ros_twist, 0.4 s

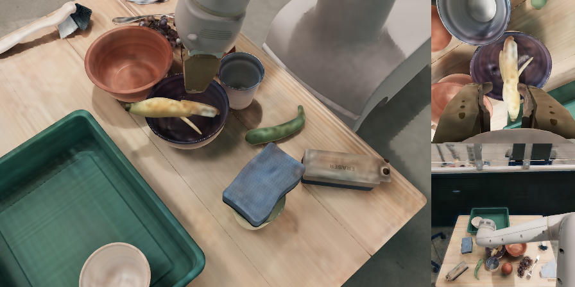R 519 17 121, 21 -11 -97, 56 83 3, 54. Camera 731 315 597, -30 -34 -89, -74 67 0

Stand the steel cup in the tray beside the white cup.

twist: {linear: {x: -0.199, y: 0.008, z: -0.012}, angular: {x: 0.44, y: 0.16, z: -0.76}}
gripper: {position: 0.054}
